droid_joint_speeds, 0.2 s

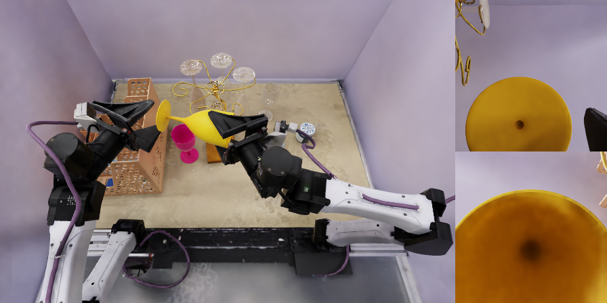R joints 74 66 62 5 48 90, 202 33 412, 90 44 0, 0 1 -100, 81. L joints -2 35 52 -15 26 -90, 230 188 414, 88 -48 1, -1 1 100, 87. Camera -112 11 859, 48 -1 -88, 0 -100 0

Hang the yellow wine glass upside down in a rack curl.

[0.00, 0.00, 0.00, 0.01, 0.01, 0.00, 0.24, -0.20, 0.01, 0.01, -0.01, -0.17, 0.00, 0.00]
